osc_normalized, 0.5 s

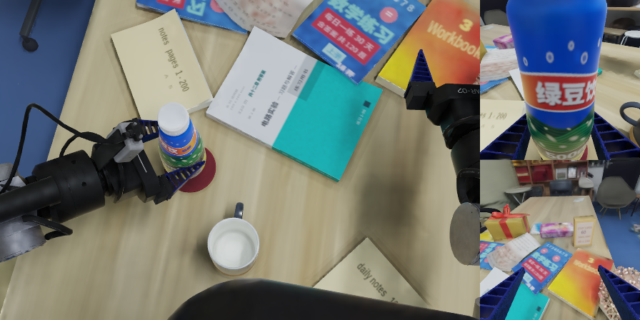R 540 -220 237, 96 15 -26, 14 -99 -3, 103. L 394 143 108, 58 -76 -28, -80 -60 -5, 68. Camera 130 19 883, 31 5 -95, 17 -99 0

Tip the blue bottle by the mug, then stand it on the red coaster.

[0.000, 0.000, 0.000, 0.000, 0.000, 0.000, -1.00, 0.005, -0.005, -0.173, -0.057, 0.045, 0.013, 0.48]
